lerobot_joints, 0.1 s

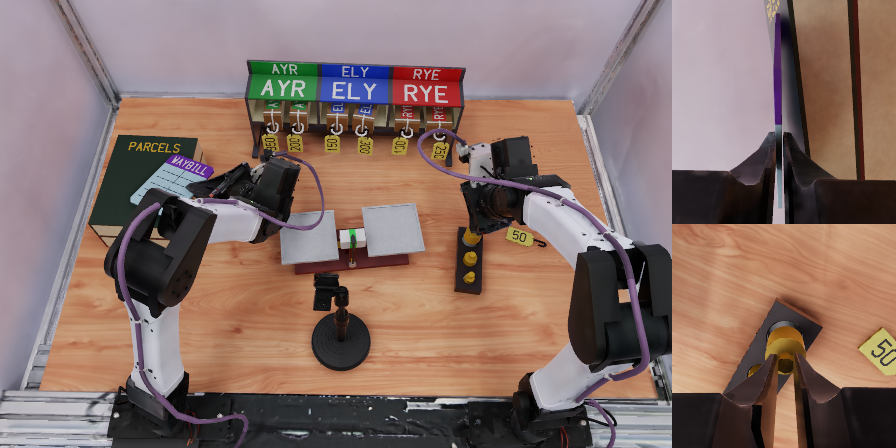R joints 8 94 61 -29 -8 -12, 358 -246 79, 46 18 -87, 37 -93 0, 13. L joints -26 114 59 9 -74 48, 406 299 119, 59 78 -21, -15 -14 -98, 4. Camera -164 16 965, 50 1 -86, 2 -100 0
{"right_j1.pos": 7.7, "right_j2.pos": 93.9, "right_j3.pos": 60.8, "right_j4.pos": -28.5, "right_j5.pos": -7.7, "right_j6.pos": -11.8, "right_grip.pos": 14, "left_j1.pos": -26.2, "left_j2.pos": 113.6, "left_j3.pos": 58.9, "left_j4.pos": 9.2, "left_j5.pos": -73.7, "left_j6.pos": 47.9, "left_grip.pos": 4}

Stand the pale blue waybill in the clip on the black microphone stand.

{"right_j1.pos": 7.7, "right_j2.pos": 93.9, "right_j3.pos": 60.8, "right_j4.pos": -28.5, "right_j5.pos": -7.7, "right_j6.pos": -11.8, "right_grip.pos": 0, "left_j1.pos": -26.5, "left_j2.pos": 110.0, "left_j3.pos": 60.9, "left_j4.pos": 4.2, "left_j5.pos": -75.1, "left_j6.pos": 47.2, "left_grip.pos": 0}
